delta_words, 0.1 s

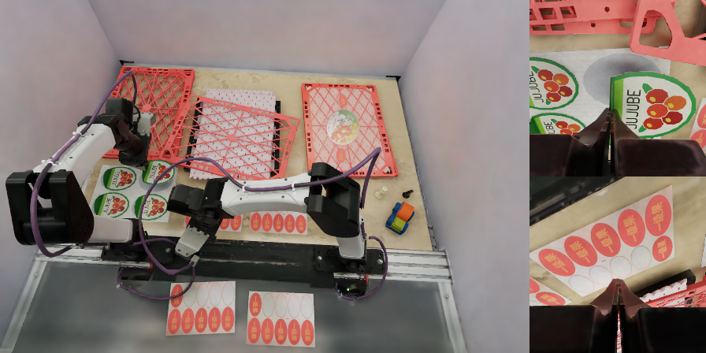R -137 792 286, -24 97 10, -90 -26 36, 0. L -351 783 437, 2 95 30, 99 1 -11, 1. Camera 867, 2 89 46, 100 -2 0

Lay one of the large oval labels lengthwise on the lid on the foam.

R right 0 L right 69 up 13 away 44 cw 1 close 1
